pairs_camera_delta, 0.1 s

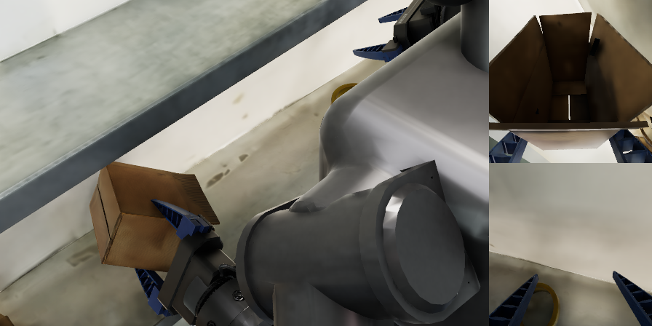R 231 -228 1043, -68 1 73, 54 -66 52, 101. L -131 94 781, -65 -51 56, -38 86 35, 82. Camera 788, 0 -64 -77

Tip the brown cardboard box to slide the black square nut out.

L: position x=+0 y=-6 z=-7 rotation rx=-3.9 ry=-2.9 rz=+3.7 grip=-7
